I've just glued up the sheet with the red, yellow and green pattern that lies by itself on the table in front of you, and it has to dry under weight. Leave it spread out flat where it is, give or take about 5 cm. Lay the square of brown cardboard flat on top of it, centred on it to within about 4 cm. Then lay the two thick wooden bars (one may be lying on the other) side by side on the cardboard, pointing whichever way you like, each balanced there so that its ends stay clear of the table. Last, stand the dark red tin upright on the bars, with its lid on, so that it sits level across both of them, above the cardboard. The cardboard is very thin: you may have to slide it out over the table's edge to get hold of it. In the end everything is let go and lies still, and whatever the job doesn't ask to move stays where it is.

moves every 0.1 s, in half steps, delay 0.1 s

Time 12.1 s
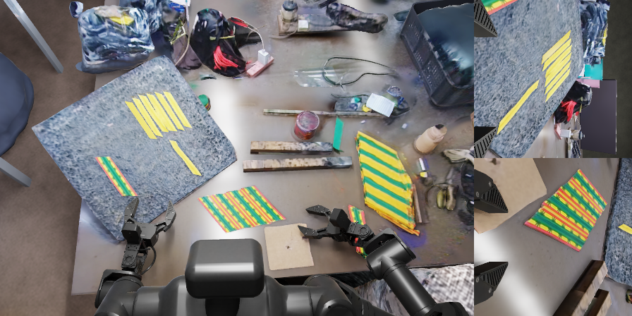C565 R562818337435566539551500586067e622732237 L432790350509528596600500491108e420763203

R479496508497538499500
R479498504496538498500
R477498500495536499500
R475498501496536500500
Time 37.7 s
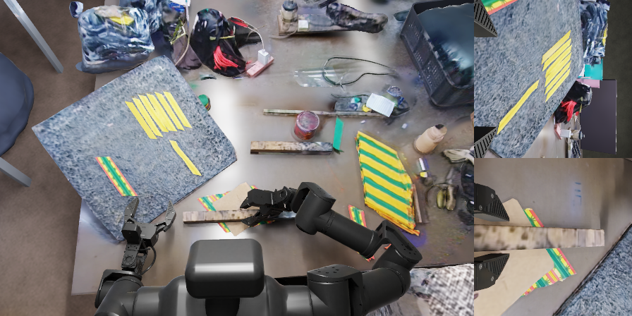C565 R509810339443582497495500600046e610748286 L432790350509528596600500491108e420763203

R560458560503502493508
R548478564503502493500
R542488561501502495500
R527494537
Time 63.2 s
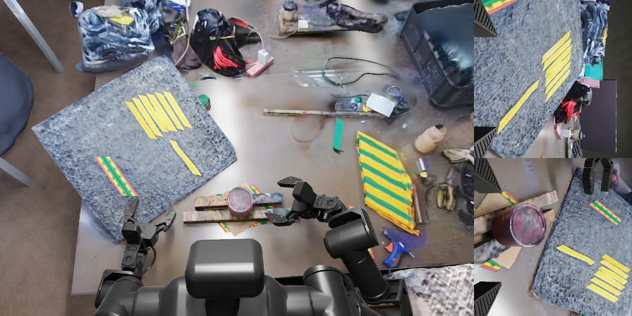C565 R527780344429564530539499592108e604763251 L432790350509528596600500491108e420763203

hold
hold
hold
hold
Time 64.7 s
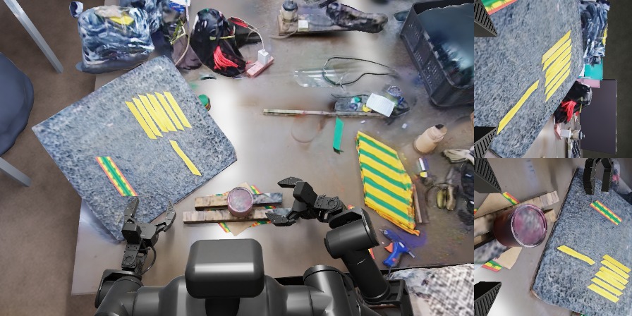C565 R527780343429564530539500592108e604763251 L432790350509528596600500491108e420763203

done
